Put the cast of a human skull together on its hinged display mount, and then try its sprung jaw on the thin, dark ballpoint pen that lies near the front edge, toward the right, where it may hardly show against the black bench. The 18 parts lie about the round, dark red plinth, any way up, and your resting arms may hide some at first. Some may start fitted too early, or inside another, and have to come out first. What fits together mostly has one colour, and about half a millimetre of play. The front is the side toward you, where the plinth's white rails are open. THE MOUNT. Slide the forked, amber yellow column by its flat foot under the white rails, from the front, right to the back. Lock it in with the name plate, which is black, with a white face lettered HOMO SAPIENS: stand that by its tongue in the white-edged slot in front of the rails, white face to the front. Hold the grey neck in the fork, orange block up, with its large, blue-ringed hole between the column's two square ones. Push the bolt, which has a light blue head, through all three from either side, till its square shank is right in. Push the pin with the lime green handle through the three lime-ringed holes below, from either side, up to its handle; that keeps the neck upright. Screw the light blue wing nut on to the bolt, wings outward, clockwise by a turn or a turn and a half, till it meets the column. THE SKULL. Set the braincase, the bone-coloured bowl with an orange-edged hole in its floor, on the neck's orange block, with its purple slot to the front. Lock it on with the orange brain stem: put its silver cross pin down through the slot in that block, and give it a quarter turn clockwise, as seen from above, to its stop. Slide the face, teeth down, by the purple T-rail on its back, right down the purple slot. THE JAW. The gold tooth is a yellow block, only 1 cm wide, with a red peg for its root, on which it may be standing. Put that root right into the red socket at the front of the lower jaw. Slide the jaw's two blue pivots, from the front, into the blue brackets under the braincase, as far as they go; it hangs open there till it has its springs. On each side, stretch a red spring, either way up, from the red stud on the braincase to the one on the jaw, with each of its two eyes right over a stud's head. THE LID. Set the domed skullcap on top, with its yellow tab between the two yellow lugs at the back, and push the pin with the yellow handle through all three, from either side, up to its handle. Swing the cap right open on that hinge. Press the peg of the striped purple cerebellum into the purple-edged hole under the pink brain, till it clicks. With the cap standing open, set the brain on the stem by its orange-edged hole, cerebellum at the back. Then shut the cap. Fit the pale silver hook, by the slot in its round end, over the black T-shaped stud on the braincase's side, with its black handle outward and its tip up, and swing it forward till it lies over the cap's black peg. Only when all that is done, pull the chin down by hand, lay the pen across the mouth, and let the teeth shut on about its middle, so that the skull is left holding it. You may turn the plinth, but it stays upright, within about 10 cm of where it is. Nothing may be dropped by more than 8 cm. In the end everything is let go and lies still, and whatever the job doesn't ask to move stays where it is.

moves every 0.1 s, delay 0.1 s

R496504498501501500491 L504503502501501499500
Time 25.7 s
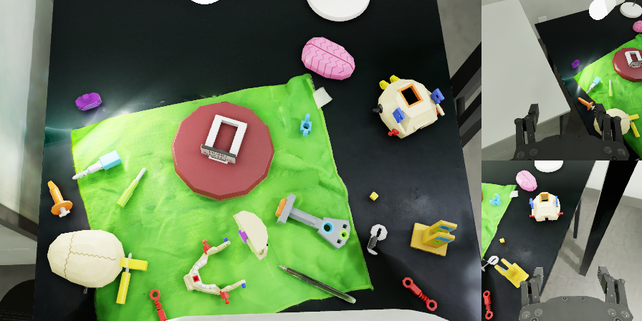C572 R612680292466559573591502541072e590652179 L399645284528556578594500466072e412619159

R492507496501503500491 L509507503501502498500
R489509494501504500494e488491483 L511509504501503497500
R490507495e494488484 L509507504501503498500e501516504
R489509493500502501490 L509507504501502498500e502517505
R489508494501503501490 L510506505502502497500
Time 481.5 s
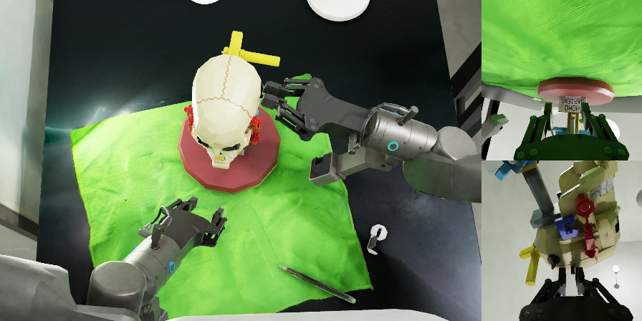C572 R508666324406475522484474405013e615630266 L489708294534574559409510540037e396621260

R502501500
R505501499
R506502499
R506502500
R505502500
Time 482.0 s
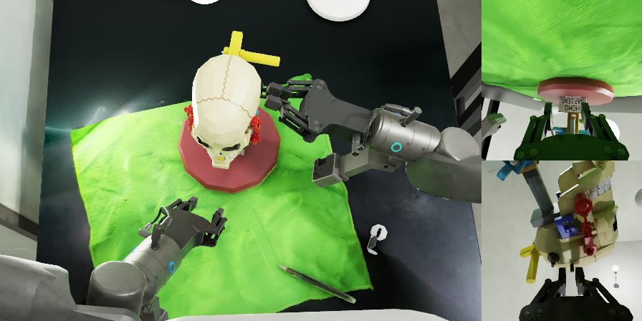C572 R510666323406475522485474405013e615630266 L489708294534574559409510540037e396621260

R504501500
R504501500
R505501500
R506501499
R506501500
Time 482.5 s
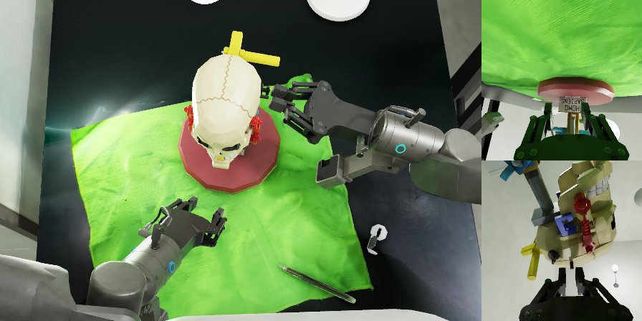C572 R511666323406475522485474405013e616630265 L489708294534574559409510540037e396621260

R505501500
R505501499
R505502499
R505502500
R505502500
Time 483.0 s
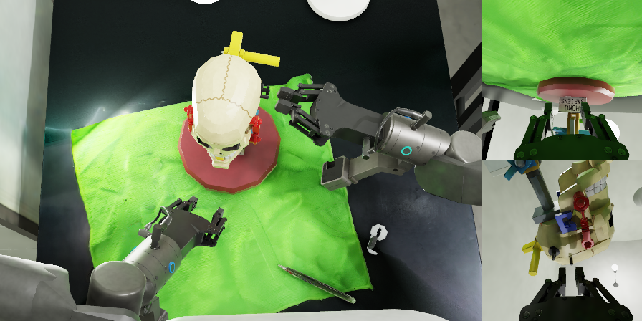C572 R513667322406475522485474405013e616629264 L489708294534574559409510540037e396621260

R505501500
R503500500
hold
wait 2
R504505497494502497506
R507509495488504493506
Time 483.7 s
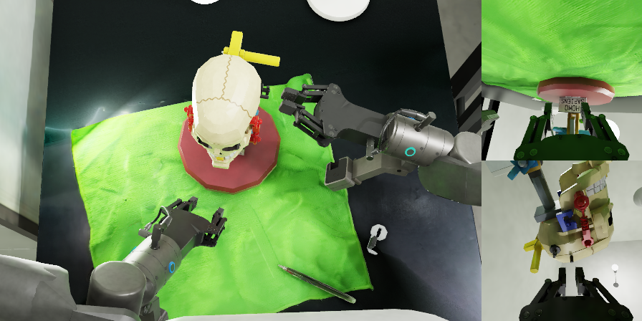C572 R515668322406476523483472405014e617629263 L489708294534574559409510540037e396621260

R506508494490502494500
R505505493491502495500
R506509493488503493500
R507508493490502494500
R506506493490502494500
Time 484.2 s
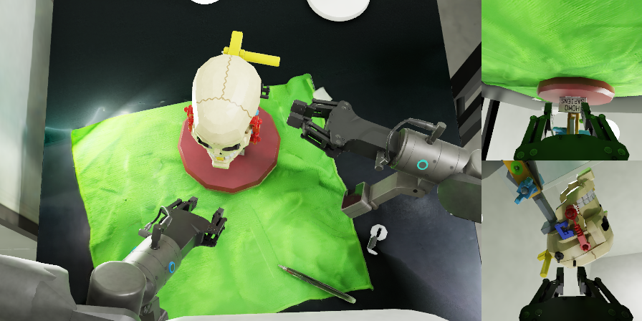C572 R518672319406492532474456414018e624622258 L489708294534574559409510540037e396621260

R507509493488504493500
R507507493490503494500
R507507493490503494500
R508508494488504493500
R506506494490502494500
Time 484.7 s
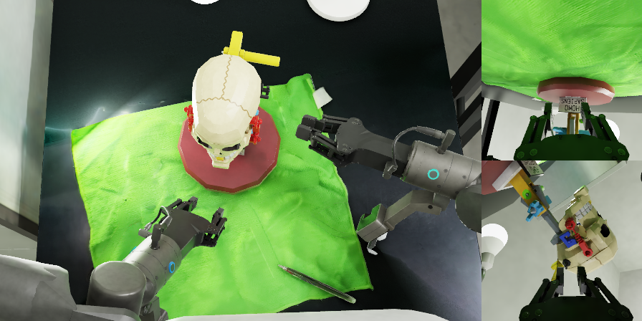C572 R522677316408510538464443426018e628617253 L489708294534574559409510540037e396621260

R506506494490502494500
R507508494488504492500
R505506494491503494500
R505505494491503494500
R508509494488504492500e505496487
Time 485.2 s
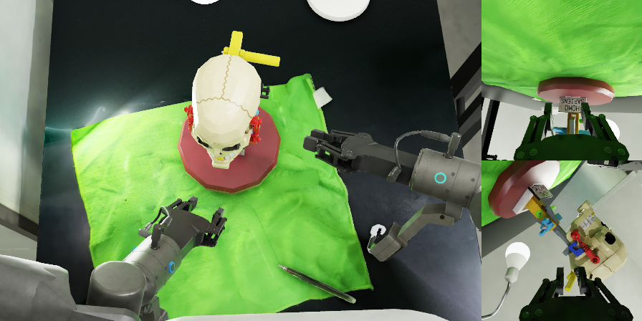C572 R525681313412528539453435441018e632612247 L489708294534574559409510540037e396621260

R506506495491503494500e504498489
R506506495491503494500
R507509493489504492500
R506505495492504494500
R505505495492504494500
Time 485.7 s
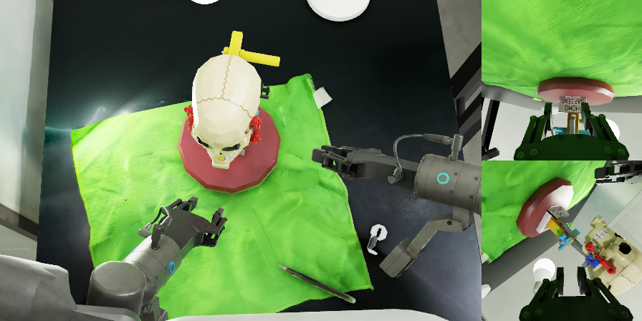C572 R528686310419545537442431457018e633610243 L489708294534574559409510540037e396621260

R508508494489504492500
R506505494491503493500
R506505495492504493500
R507507493490505492500
R506506494492504493500
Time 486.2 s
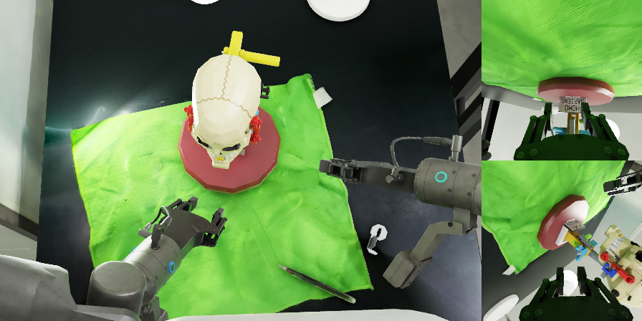C572 R532690307428561534431433473018e634609242 L489708294534574559409510540037e396621260

R507506495492503493500
R508508494489503493500
R505505495491502494500
R506506496491502493500
R508508494489502492500
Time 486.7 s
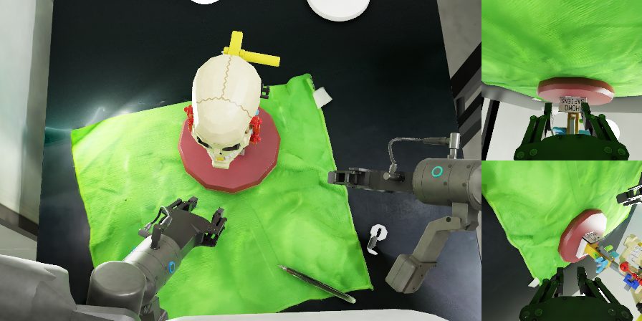C572 R536695302440576524421439492018e633608244 L489708294534574559409510540037e396621260

R507506496491502493500
R507506497491502493500
R508508495489502493500
R507507496491501494500e495507509
R508507496491501493500e495508509
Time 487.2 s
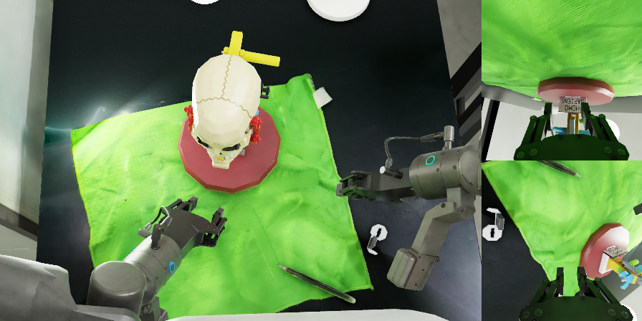C572 R540699299450586510414450507018e631609249 L489708294534574559409510540037e396621260

R508508493489502493500
R507507495490502494500
R508507495491502492500
R509508494491503490500
R508507494492503492500
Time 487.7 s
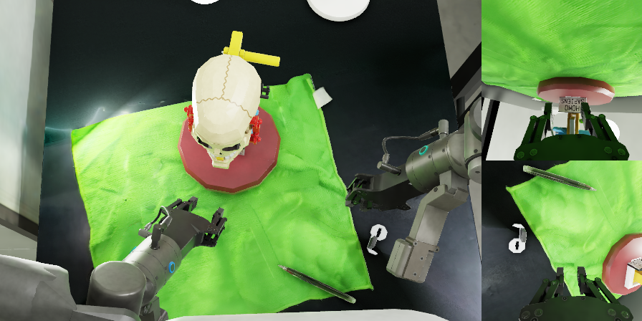C572 R544702295462592495409463519018e629611255 L489708294534574559409510540037e396621260

R508507495494503492500
R509508495496504490500
R507507494497504490500
R505505495497503493500
R503505494499503495500
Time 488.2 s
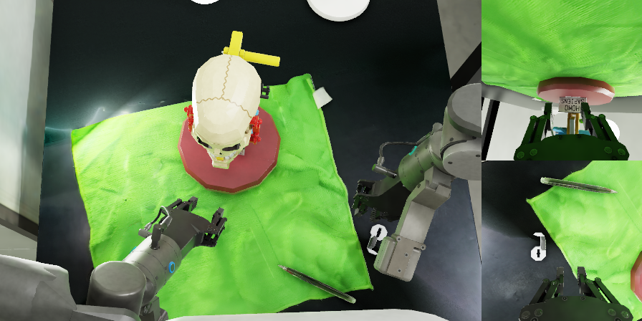C572 R548706292476596488406480528018e626612260 L489708294534574559409510540037e396621260

R505505495502503494500
R504505493502502494500
R503505493501502495500
R503505493501501495500
R503505493501501496500
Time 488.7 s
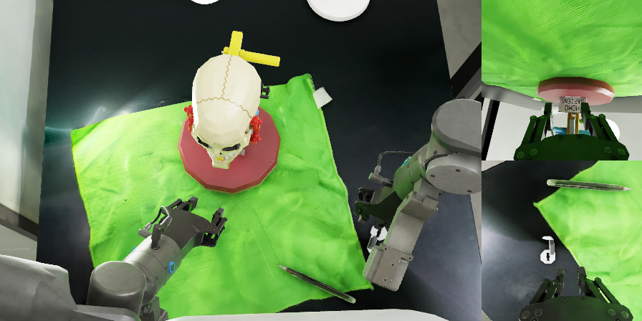C572 R551708290485598491407489534018e625613261 L489708294534574559409510540037e396621260

R501503495500501497500
R502503495501501497500
R502502496502500497500
R503502494502500497500e499495504
R503502496502501497500e498493504
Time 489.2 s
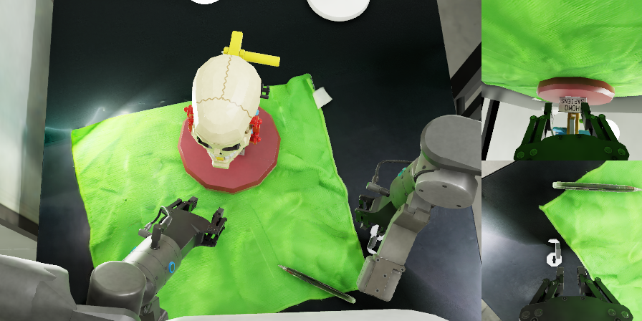C572 R552710287490599494407493536018e624613261 L489708294534574559409510540037e396621260

R502501497
R502501497502500498500
R502501497502500497500
R502502496502500497500
R502502496502500498500
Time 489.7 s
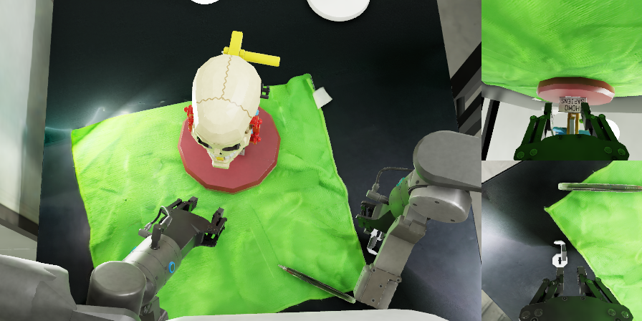C572 R553710286494600497407496537018e624612262 L489708294534574559409510540037e396621260

R502502495501500498500e498495505
R503502495501501497500e497494506
R502501497502501497500
R502501498
hold
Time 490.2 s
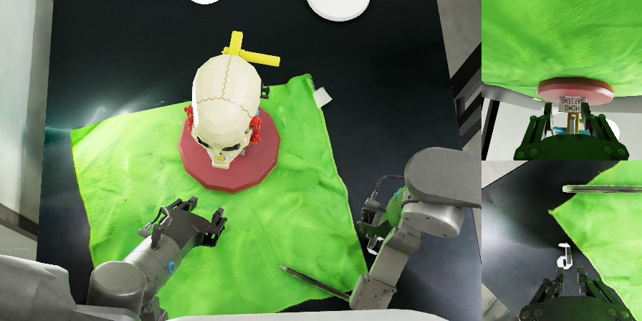C572 R554711284499600500408499539018e623611264 L489708294534574559409510540037e396621260

hold
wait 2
R500504499
R499507499500498499500
R499507499
R500506499
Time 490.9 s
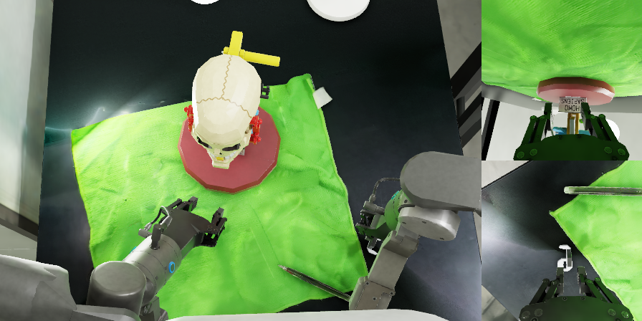C572 R554712284500600500407500537018e623611265 L489708294534574559409510540037e396621260

R501507499
R500507499
R500507500e496496506
R500506500501500500500e495495507
R501505501
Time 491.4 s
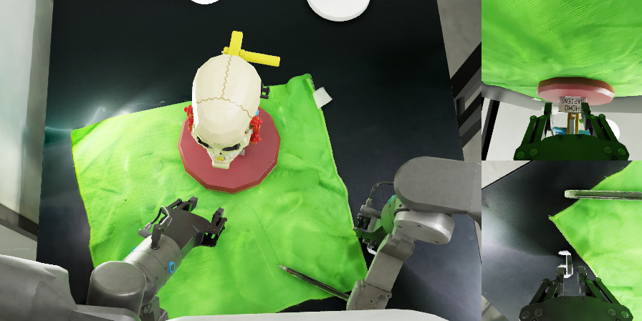C572 R554715283500600500407500537018e622612266 L489708294534574559409510540037e396621260

R501505500
R500504501
R500505500
R500505500
R500505500
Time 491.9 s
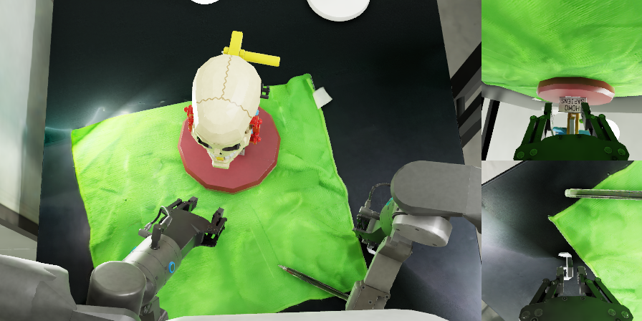C572 R554717284500600501407500537018e621612267 L489708294534574559409510540037e396621260

R500504500
R500504500
R501505500
R501505500e496498505
R500505500e496498505
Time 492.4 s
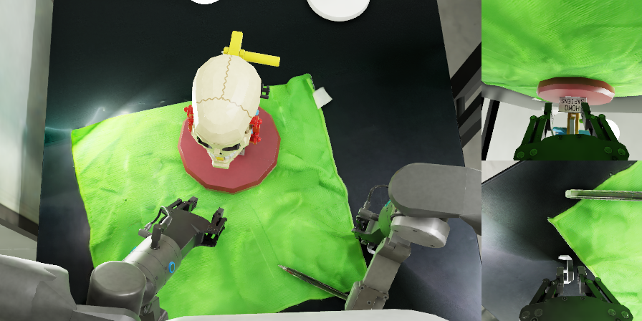C572 R554719284500600501407499537018e620612268 L489708294534574559409510540037e396621260

R500503501
R500502501500500500482
R500502500500500500482
R500501500500500500491
hold
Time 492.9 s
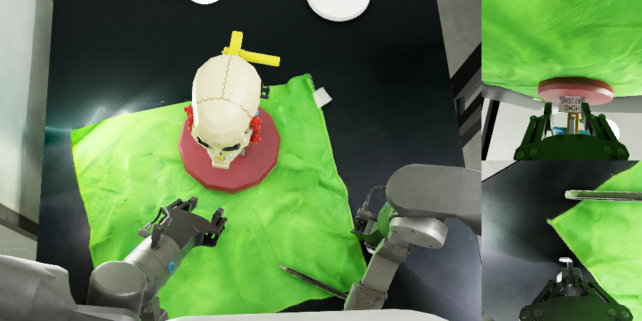C572 R554720284500600501407499536006e619612269 L489708294534574559409510540037e396621260

hold
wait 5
R501495500 L498501506500502499463
R500489500499501500495 L497502511500503497463
R499484501 L493503515500503497476
R498486503 L493503511500503498500
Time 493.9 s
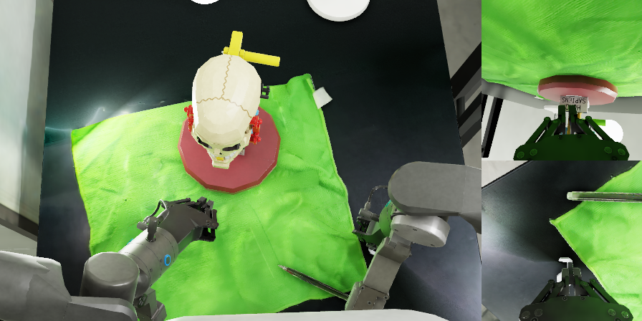C572 R554718283500600500407500537006e620611269 L490708297538573557411513543002e395620259

R497490506496503503495 L492502512500502498500
R496492508492505505495 L493501513499503498500
R496492514493507505495 L492501515499503498500
R497494511496506504495 L494499513
R497494511496506505495 L493500512500502498500
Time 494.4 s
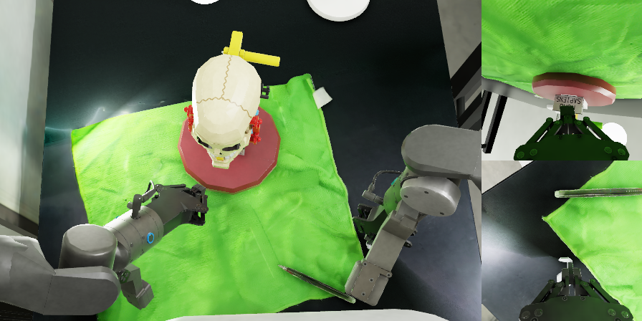C572 R552714285494599490410499543006e621609268 L487709302544572554414518547000e392616256

R495492509493506506495 L495500513499503497500e495498492
R494490512493507506495 L491500517500503498500
R496492511496505504495 L494499512500502498500
R496492510496505505495 L493500512500502498500
R495490509495507506495 L494500514499503497500
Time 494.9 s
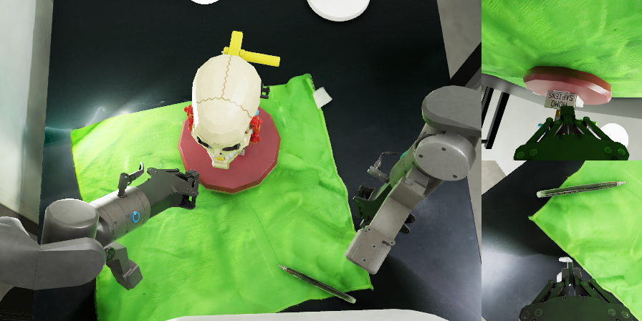C572 R550711288484597481414496552006e621609267 L485709307550570551417522551000e390615254

R495489512495508507495 L492500516499503498500
R496492509496505505495 L494499513
R496493509496506505495 L494499513500502498500
R494491508494507506495 L495499513499503497500
R494489510494509506495 L492499516499503498500
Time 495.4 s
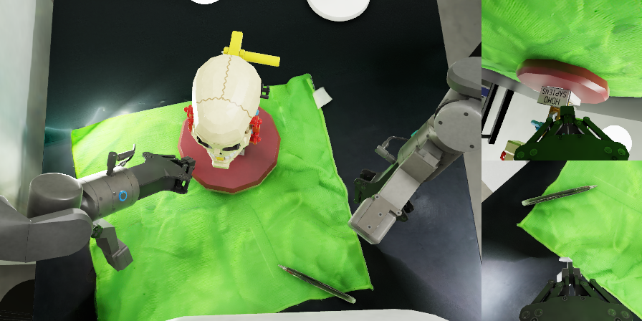C572 R547707292470592474422492562006e622609266 L483709313557569546422527556000e389613254

R496492508496506504495 L494499513
R496492508497506505495 L494499513500503498500
R494491509496508506495 L495499512499504497500
R493490511495510506495 L492500516499504497500
R495493508496507504495 L495499512500503498500
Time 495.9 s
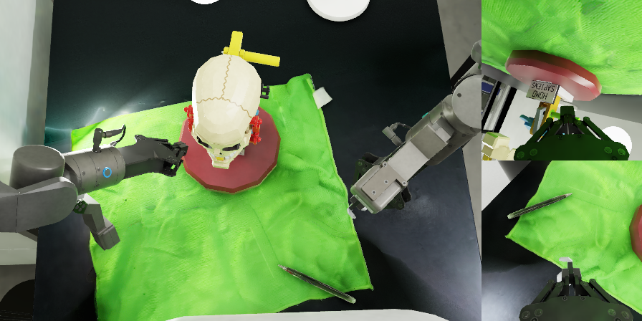C572 R544703296457586471432491573006e622609266 L480709319562567541427532560000e390612255

R496493508497507504495 L495500513500502498500e501504501
R494491508495508505495 L496500513499503498500e502505503
R493490510495509506495 L494500516499502498500
R495493508497506504495 L496500512499502498500
R495492508497506504495 L499501511
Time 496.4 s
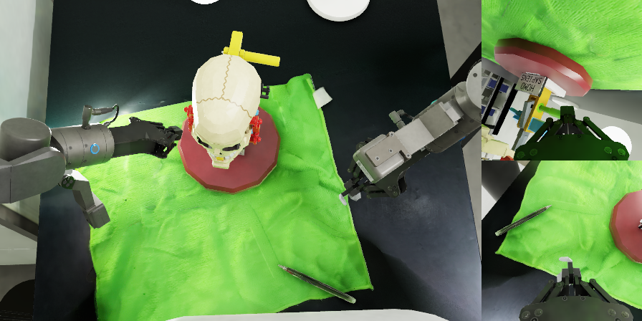C572 R541699299447579471443491582006e622610265 L478708325567565537431535563000e391613256

R494490509495508506495 L500501513499500499500
R493489510494509507495 L501500515
R496493507496507504495 L500500511
R496492507497506504495 L504500504499500499500
R494489509496507506495 L506500501
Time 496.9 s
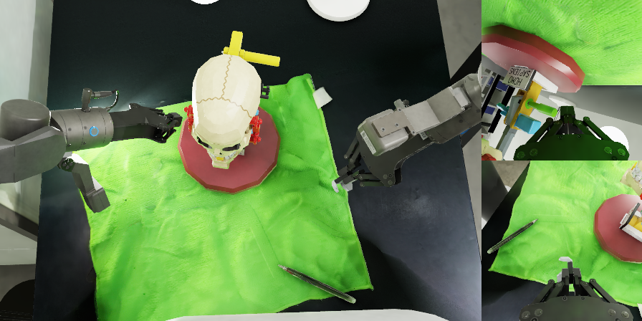C572 R538695303436572473454494589006e622611265 L478709330568564536432537563000e393614260

R494489511495508507495 L507500500
R497492508496506505495 L505500500
R496492507496506505495 L504500500
R494489509495508507495 L504499499
R494489510494508507495 L503499499
